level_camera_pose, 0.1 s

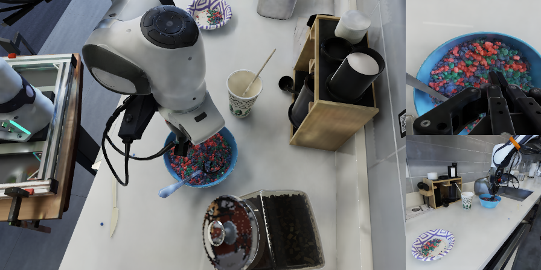R -43 577 266, 1 100 0, 16 0 99, 5. Camera 651, -1 90 45, 100 1 0
R489644316501600500516500599005

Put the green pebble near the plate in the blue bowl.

R489644317500600500516500599000
